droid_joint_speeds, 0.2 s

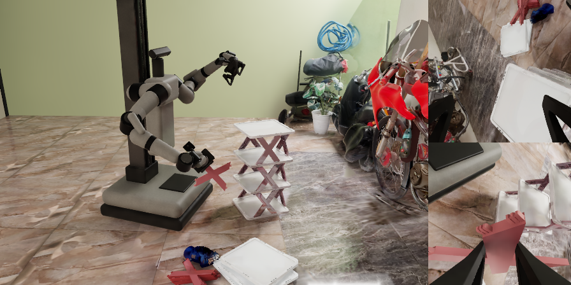R joints -8 73 -21 -98 2 -71 -58, 319 -210 420, -15 79 -59, 57 56 60, 29. L joints 44 86 100 -122 61 -15 -87, 327 219 752, 30 -72 -63, -64 34 -69, 89. Camera 908 -1721 1124, -32 88 -34, 94 34 0

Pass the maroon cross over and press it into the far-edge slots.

[-0.57, -0.30, -0.73, 0.21, 1.25, -0.28, -0.71, 1.00, 0.04, 0.15, -0.19, 0.16, 0.46, 0.60, -0.08, 0.01]
